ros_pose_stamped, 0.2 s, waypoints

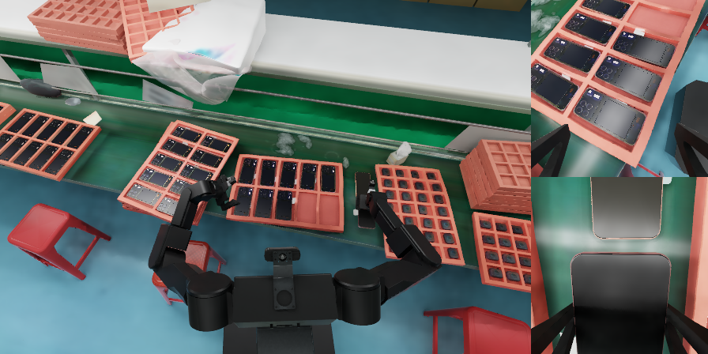R 476 -441 55, 26 -4 -96, -17 -99 0, 76. L 492 179 193, 28 -64 -71, -94 -32 -8, 97. Camera -149 40 1312, 54 0 -84, -3 -100 -2
right_pose: {position: {x: 0.4762, y: -0.4406, z: 0.0549}, orientation: {x: 0.987, y: -0.085, z: 0.134, w: 0.010}}
right_gripper: {position: 0.0764}
left_pose: {position: {x: 0.4923, y: 0.1787, z: 0.1932}, orientation: {x: 0.743, y: -0.552, z: 0.328, w: 0.190}}
left_gripper: {position: 0.0965}

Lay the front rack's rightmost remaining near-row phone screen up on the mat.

right_pose: {position: {x: 0.4755, y: -0.4400, z: 0.0205}, orientation: {x: 0.988, y: -0.087, z: 0.130, w: 0.009}}
right_gripper: {position: 0.0362}
left_pose: {position: {x: 0.5030, y: 0.2171, z: 0.1956}, orientation: {x: 0.697, y: -0.639, z: 0.317, w: 0.073}}
left_gripper: {position: 0.0981}
